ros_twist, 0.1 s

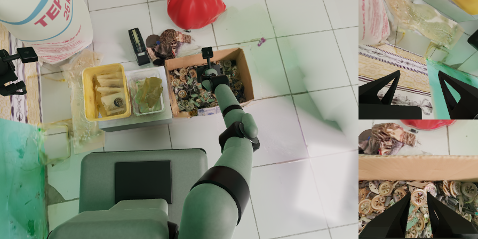R 555 -268 55, 59 11 -80, 15 -99 -3, 35. L 436 388 303, -6 9 -99, -87 -49 1, 89. Camera 154 -117 985, 18 -3 -98, -5 -100 2

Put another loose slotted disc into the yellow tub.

right_twist: {linear: {x: -0.014, y: -0.001, z: 0.183}, angular: {x: -0.01, y: -0.03, z: -0.03}}
right_gripper: {position: 0.029}
left_twist: {linear: {x: 0.000, y: 0.000, z: 0.000}, angular: {x: 0.00, y: 0.00, z: 0.00}}
left_gripper: {position: 0.090}
